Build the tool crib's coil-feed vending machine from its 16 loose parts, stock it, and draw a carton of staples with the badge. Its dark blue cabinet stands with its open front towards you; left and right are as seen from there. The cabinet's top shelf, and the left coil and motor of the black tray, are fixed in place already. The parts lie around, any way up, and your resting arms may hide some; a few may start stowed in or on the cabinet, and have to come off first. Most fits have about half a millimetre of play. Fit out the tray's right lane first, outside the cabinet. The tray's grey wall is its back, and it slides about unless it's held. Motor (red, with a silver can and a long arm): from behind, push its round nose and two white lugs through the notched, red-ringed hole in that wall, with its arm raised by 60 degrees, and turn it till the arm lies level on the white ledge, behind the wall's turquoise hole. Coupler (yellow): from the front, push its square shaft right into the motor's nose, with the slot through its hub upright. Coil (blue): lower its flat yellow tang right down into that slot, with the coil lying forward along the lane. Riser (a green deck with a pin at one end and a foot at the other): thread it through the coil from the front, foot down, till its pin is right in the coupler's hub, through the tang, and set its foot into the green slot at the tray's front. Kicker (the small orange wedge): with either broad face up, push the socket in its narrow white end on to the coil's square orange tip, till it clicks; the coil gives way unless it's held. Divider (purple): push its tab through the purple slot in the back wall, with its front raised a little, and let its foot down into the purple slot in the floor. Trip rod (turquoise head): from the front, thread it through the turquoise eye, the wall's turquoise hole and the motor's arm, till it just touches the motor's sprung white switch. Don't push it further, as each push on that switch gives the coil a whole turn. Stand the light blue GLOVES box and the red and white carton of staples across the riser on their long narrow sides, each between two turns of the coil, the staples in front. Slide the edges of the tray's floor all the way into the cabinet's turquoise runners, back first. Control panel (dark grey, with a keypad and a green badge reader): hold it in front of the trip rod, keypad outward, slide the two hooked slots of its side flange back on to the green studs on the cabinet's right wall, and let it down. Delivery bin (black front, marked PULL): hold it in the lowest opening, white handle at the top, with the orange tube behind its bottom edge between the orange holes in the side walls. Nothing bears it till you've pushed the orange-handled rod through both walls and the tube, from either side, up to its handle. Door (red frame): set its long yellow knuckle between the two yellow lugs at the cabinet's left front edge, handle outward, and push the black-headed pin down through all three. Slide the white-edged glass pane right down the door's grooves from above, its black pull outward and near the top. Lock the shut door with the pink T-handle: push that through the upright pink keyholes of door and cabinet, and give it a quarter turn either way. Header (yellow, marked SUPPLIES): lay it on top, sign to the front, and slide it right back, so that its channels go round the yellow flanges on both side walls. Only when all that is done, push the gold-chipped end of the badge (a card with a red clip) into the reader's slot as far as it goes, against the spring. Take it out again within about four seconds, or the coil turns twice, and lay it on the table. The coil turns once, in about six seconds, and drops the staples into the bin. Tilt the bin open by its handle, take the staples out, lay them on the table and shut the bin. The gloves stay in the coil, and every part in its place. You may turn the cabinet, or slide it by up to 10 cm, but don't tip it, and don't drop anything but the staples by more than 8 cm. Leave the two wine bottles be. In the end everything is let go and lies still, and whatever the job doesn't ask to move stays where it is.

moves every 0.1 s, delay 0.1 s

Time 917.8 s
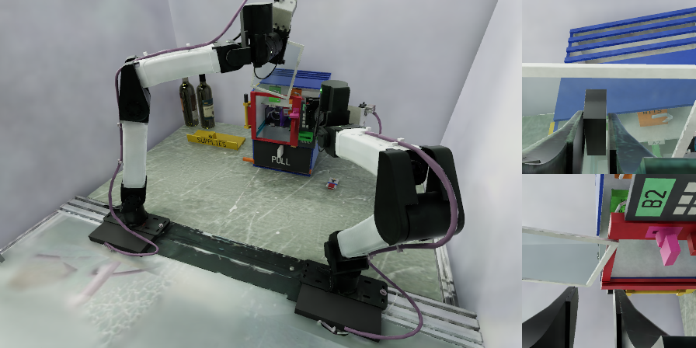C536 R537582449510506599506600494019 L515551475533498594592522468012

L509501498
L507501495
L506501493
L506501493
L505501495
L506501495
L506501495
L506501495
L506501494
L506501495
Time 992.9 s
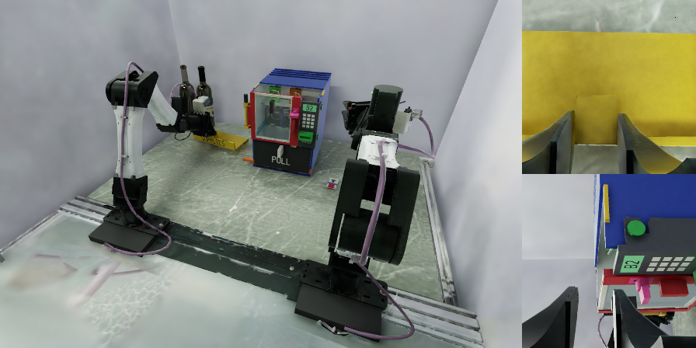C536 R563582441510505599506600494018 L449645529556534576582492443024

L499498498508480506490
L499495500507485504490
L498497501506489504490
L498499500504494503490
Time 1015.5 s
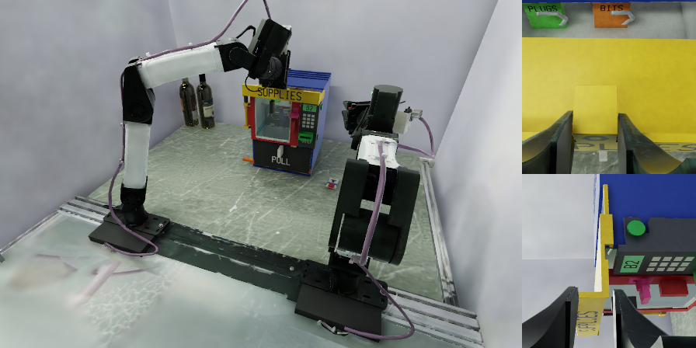C536 R563582441510506599506600494018 L517573467534530589593500464024

L506498520503497500490
L506497521503497500490
L507497522503497500490
L508498525504497499490
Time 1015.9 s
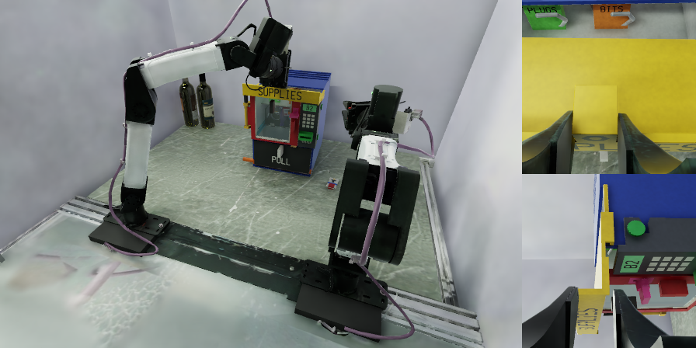C536 R563582441510506599506600494018 L517573468534531589593500464024

L508498526504497499490
L500500500500500500490
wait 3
L502499503500498500490
L503498504500496500490
L504497507500496500490
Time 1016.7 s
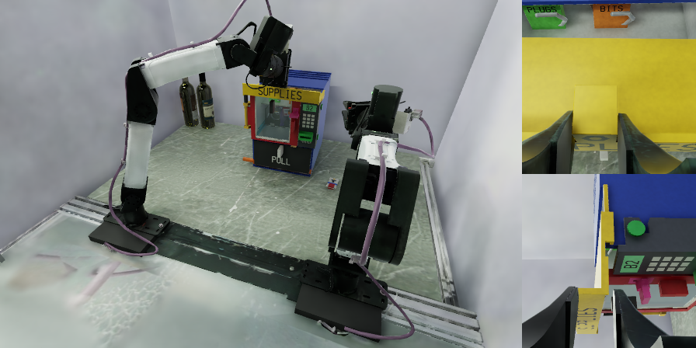C536 R563582441510506599506600494018 L517573468534532588593500464024

L505498509501497499490
L505498510502497499490
L506498512502498499490
L507498515502498499490
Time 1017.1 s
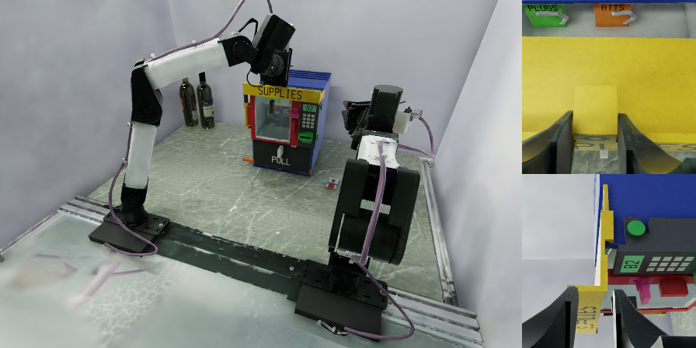C536 R563582441510506599506600494018 L517573468533534588594500465024

L507498516502498499490
L508498518503498499490
L508498520503498499490
L508498521503498499490
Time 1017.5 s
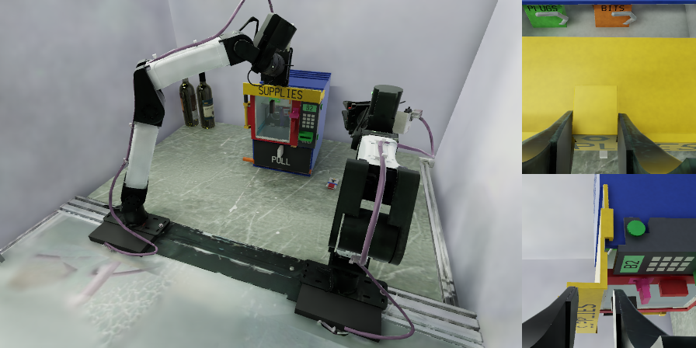C536 R563582441510506599506600494018 L518573469533534588594500465024

L509498523503498499490
L510498526503498499490
L510498527504498498490
L511498529504498498490
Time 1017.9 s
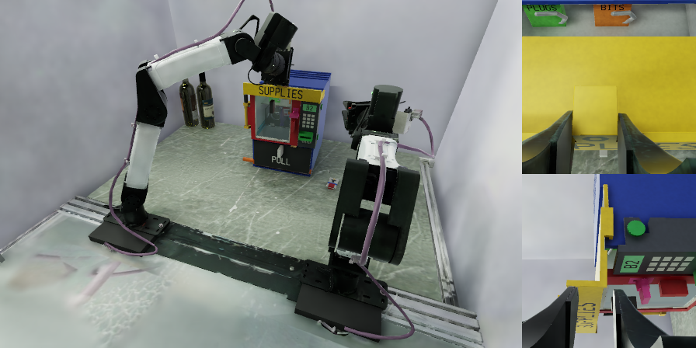C536 R563582441510506599506600494018 L518572469532536588594501465024

L500500500500500500490
hold
hold
hold
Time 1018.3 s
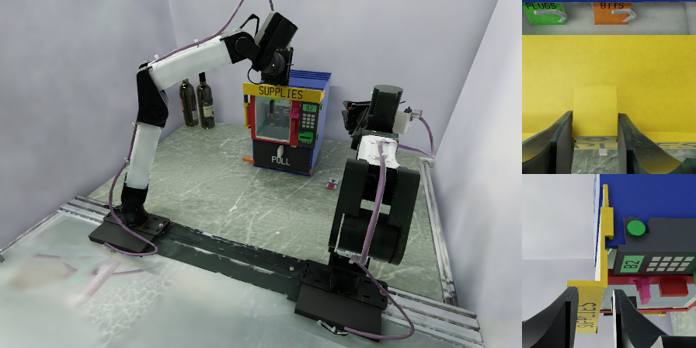C536 R563582441510506599506600494018 L518573469532536587594500465024

L501499502
L501499502
L501499505501500499490
L502499508500499498490
L502499508
L503498510
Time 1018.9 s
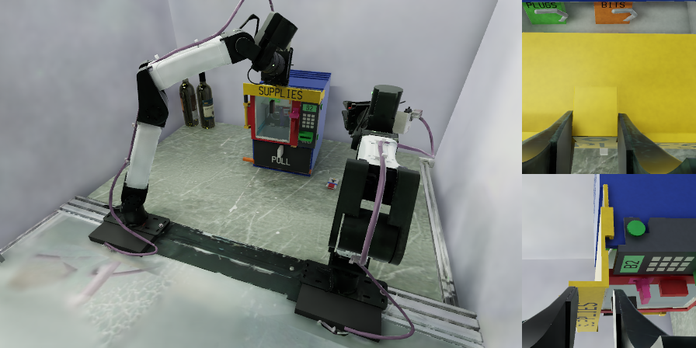C536 R563582441510506599506600494018 L518573469532537587594500465024

L504498512
L504498514
L505498515
L506499517501498498490
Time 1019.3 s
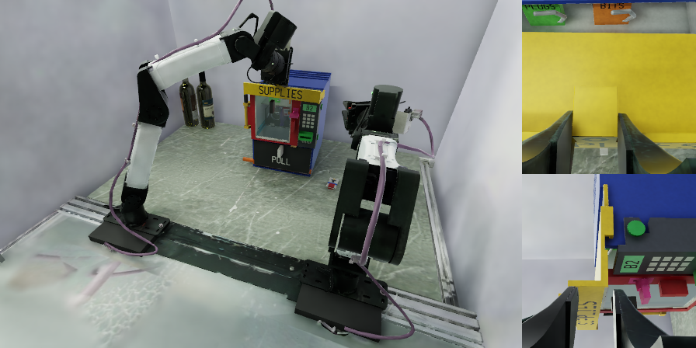C536 R563582441510506599506600494018 L518573470533538586593500464024

L506499519501498498490
L507498521502498497490
L508499524502498497490
L508499525502497497490
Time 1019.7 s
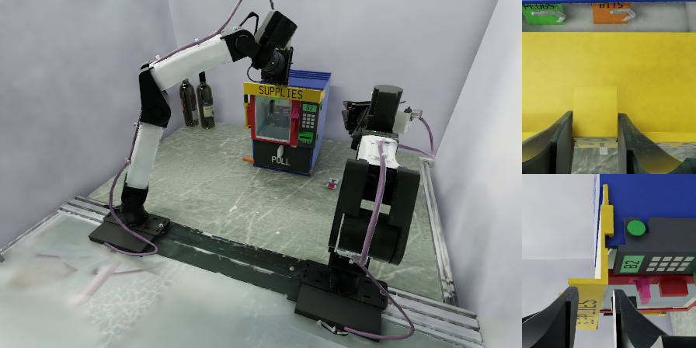C536 R563582441510506599506600494018 L518573470534538586593500464024

L509498527502497497490
L509498529503497498490
L509499530503497497490
L500500500500500500490
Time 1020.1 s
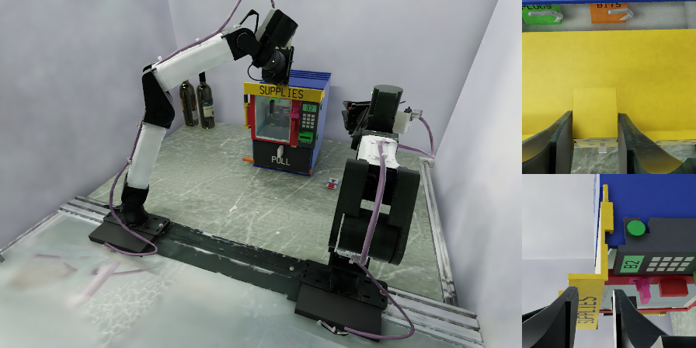C536 R563582441510506599506600494018 L518573471534540585593500463024

hold
hold
hold
hold
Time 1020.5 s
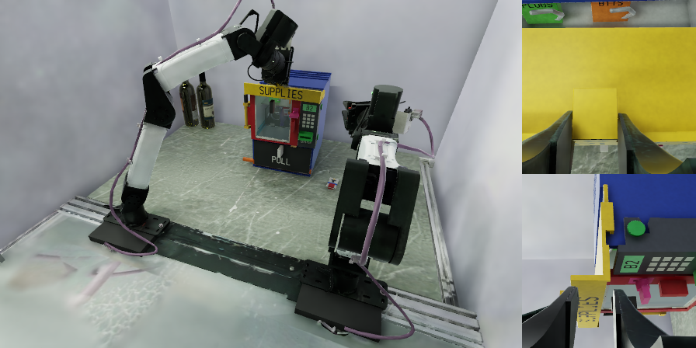C536 R563582441510506599506600494018 L518573471534541585593500463024

L501498500
L501498500
L501498500500500500522
L501498500500500500522
L501498500500500500521
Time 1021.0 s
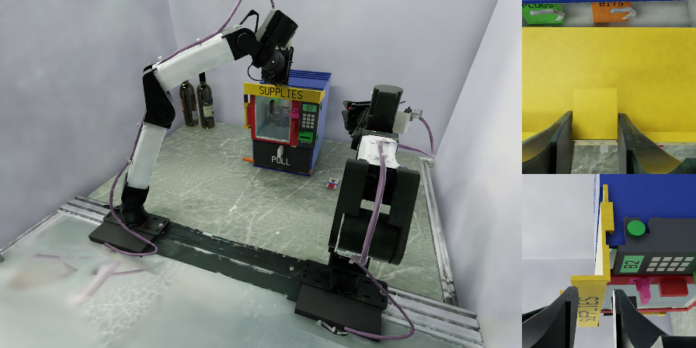C536 R563582441510506599506600494018 L518574471533541585593500463034

L502498499
L503497498
L504498499
L504498499
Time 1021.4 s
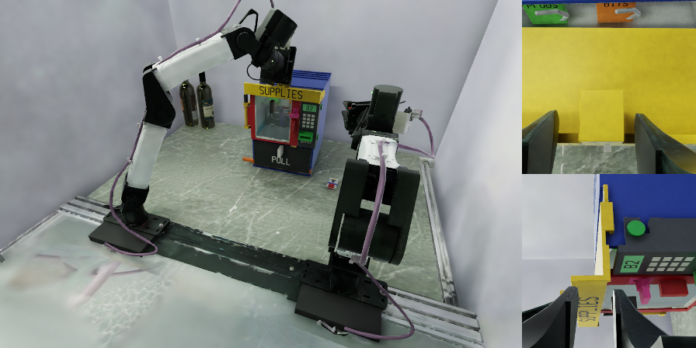C536 R563582441510506599506600494018 L517573472533541585593501464045

L503501498
L502503498
L502502498
L501501499
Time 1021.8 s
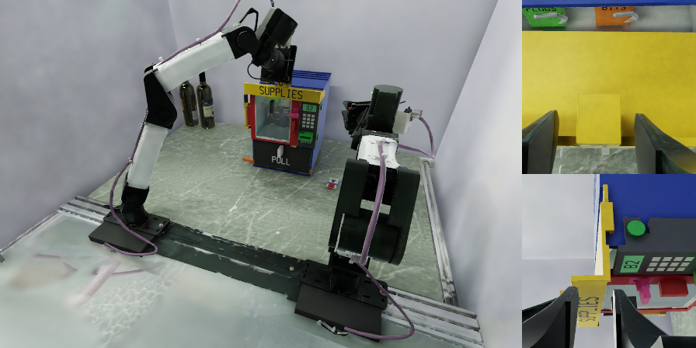C536 R563582441510506599506600494018 L518573472533541585593500464045

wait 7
L498500493504500499500
L496500486507499497500
L492496480510499496500
L489493473510500496500
L492500474510500498500
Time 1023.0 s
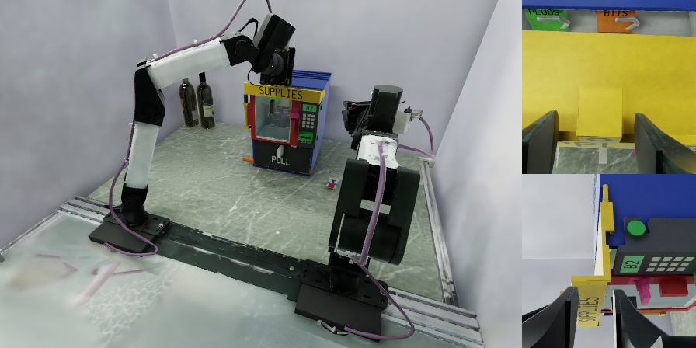C536 R563582441510506599506600494018 L517573470533533588594499466045

L496506481511500498500
L498502493512498495500
L497492500512496492500
L496481501511496489500
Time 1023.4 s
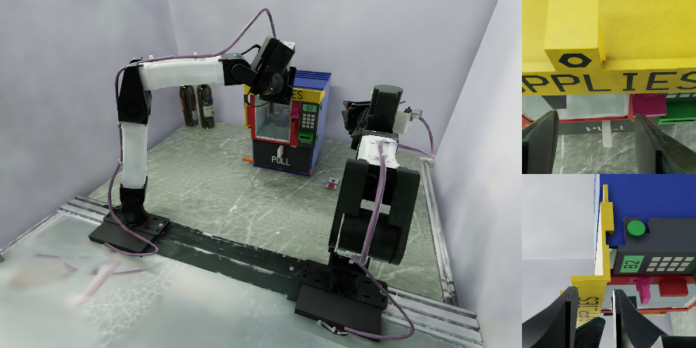C536 R563582441510506599506600494018 L517583463534530589593506463045

L495474500509497489500
L494476499508497490500
L494479499508498491500
L494485499508498492500
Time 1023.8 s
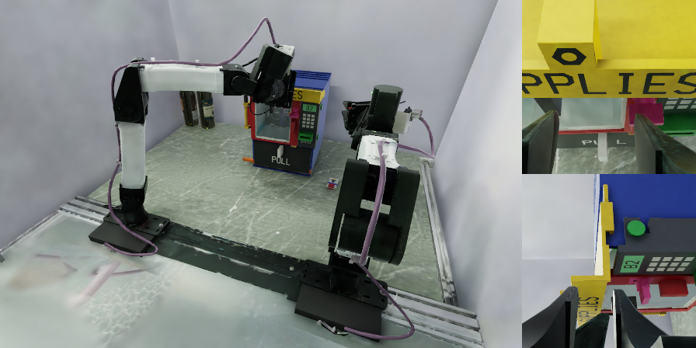C536 R563582441510506599506600494018 L518583464533523591594504465045

L494488498508498493500
L495485498507498493500
L494481498506498493500
L493477498504498493500
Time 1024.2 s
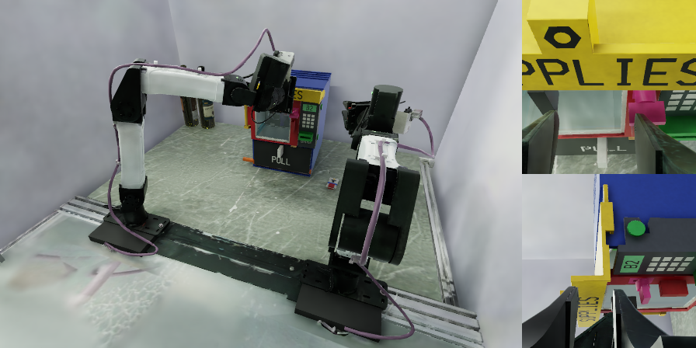C536 R563582441510506599506600494018 L518586463533518593594505465045

L492478499503499494500
L492480498503499495500
L492481498503499495500
L493483498502499496500
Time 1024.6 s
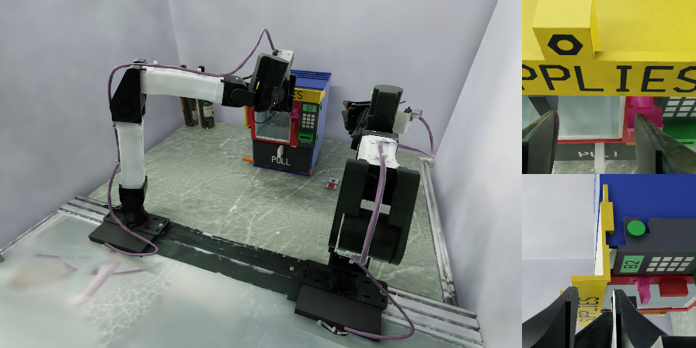C536 R563582441510506599506600494018 L518584463533516593594503466045

L496490498501499497500
L499498500
L501503500
L502504500
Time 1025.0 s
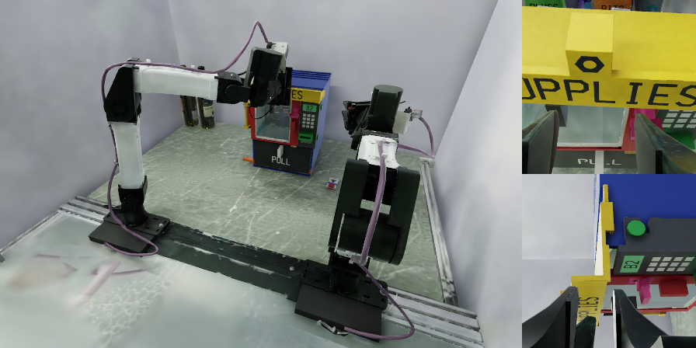C536 R563582441510506599506600494018 L516579463533512594594499467045

L502504500
L502504500
L502504500
L502504500
L502504500
L502504500
L502504500
L502504500
L502504500
L501503500
L501502500
hold
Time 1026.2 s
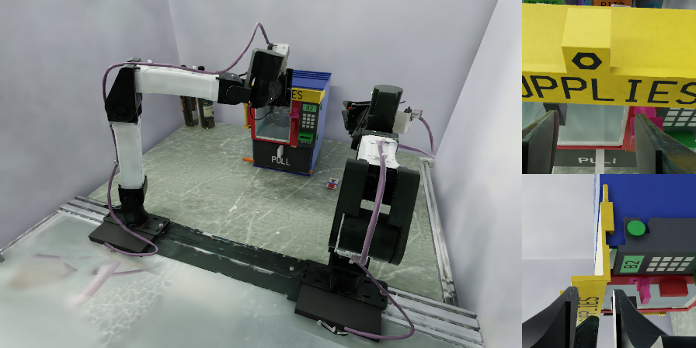C536 R563582441510506599506600494018 L516580463533513594594500467045

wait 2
L501499503
L503499505
L503499507
L504498509
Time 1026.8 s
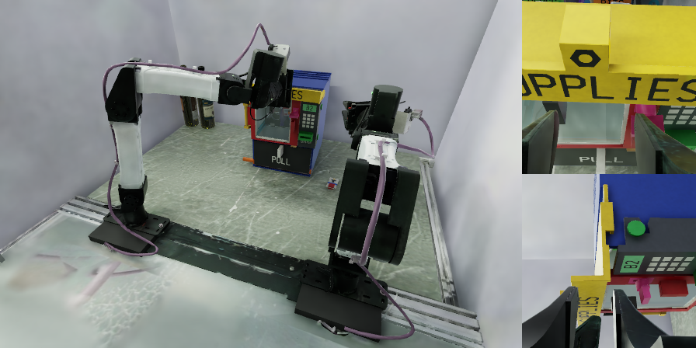C536 R563582441510506599506600494018 L517581463533513594594501467045

L504495510
L502493511
L502493514
L501493515
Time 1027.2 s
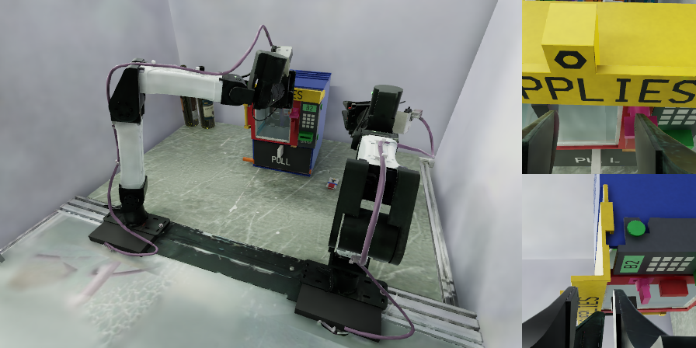C536 R563582441510506599506600494018 L518582464534514593594501466045

L502493514
L502494514
L502493514
L501494514
